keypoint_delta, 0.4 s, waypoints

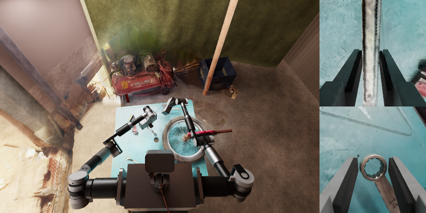R 42 1381 873, -35 88 32, 44 -15 88, 24. L -91 1346 665, 0 100 0, -76 0 -65, 14. Camera 1438, 0 84 55, 100 0 0

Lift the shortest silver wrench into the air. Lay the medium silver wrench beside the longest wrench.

R500500500511496522489503478 L497537352508501512482501500
